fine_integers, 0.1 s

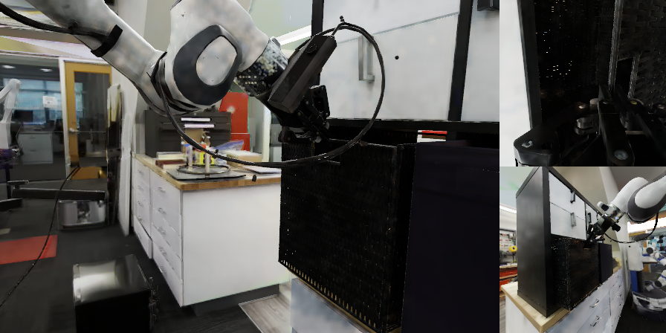R 681 19 356, 79 -1 -61, -61 0 -79, 9. Camera 244 -477 395, 48 87 -15, 88 -48 3
68099,1929,35571,-16693,16803,-8292,920

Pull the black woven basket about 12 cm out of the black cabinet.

65159,1822,35653,-16698,16923,-8295,0
